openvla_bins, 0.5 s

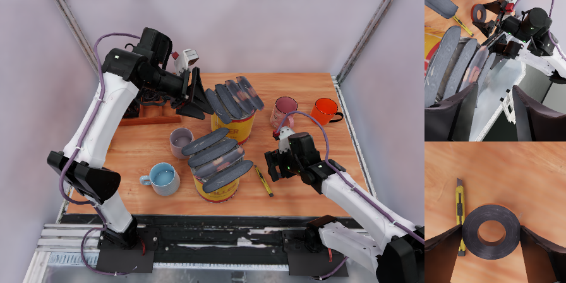R 240 91 851, -23 -10 97, 91 -36 18, 71. L -18 -80 639, 83 25 50, 55 -20 -81, 46. Camera 854, -2 -51 -86

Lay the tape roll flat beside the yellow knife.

128 128 128 128 128 128 91 128 127 127 130 129 128 134
